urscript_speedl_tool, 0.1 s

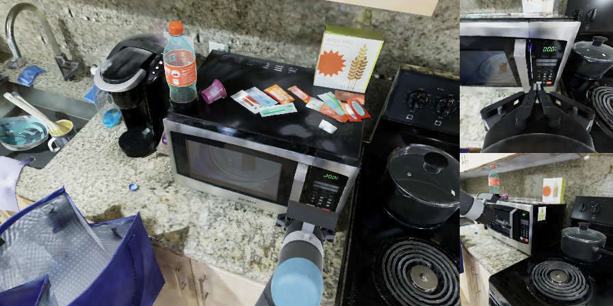R 177 679 430, 26 53 80, 95 1 -32, 1. Camera 859, 0 74 68, 100 0 0

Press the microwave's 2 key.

speedl(in_tool([-0.003, 0.008, -0.001, -0.01, 0.03, -0.02]), a=5)
rq_move(254)
